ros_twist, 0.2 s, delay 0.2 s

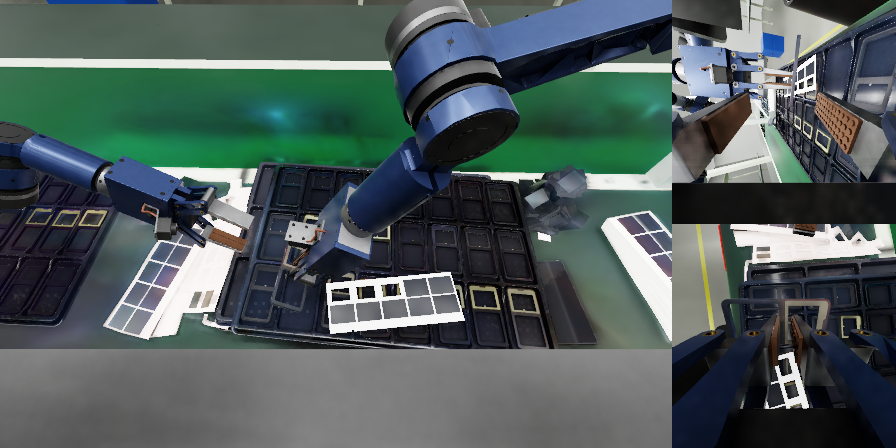R 229 59 132, 11 44 -89, 98 -18 4, 11. L 265 140 171, -24 -91 -35, 2 35 -93, 64. Base. Head 0 57. Camera 22 2 570, 55 1 -84, 0 -100 -1

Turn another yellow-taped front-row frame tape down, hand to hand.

right_twist: {linear: {x: 0.006, y: -0.011, z: 0.111}, angular: {x: 0.64, y: -0.12, z: -0.11}}
right_gripper: {position: 0.005}
left_twist: {linear: {x: 0.010, y: -0.037, z: 0.063}, angular: {x: -0.64, y: 0.14, z: -0.09}}
left_gripper: {position: 0.066}
cmd_vel: {linear: {x: 0.000, y: 0.000}, angular: {z: 0.00}}
head: {pan: 0.00, tilt: 0.00}
